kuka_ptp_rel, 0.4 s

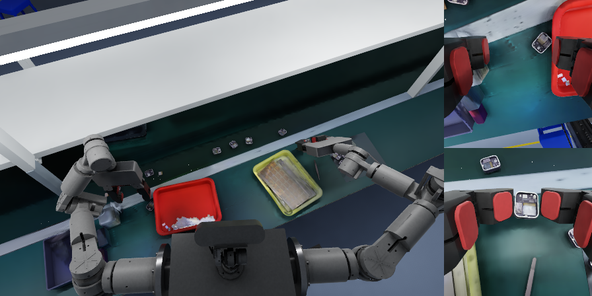R joints 7 36 -20 -94 -113 -41 -139, 672 -455 70, 63 14 -76, 22 -98 0, 12. L joints -149 -63 127 -111 -73 133 -66, 377 426 122, -3 0 -100, -2 -100 0, 106. Camera -115 13 1293, 53 -1 -85, -5 -100 -2

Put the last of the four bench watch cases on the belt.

R: PTP_REL {A1 -0.02, A2 3.68, A3 1.47, A4 3.21, A5 0.81, A6 -1.66, A7 -0.39}
R: GRIP(3.5)
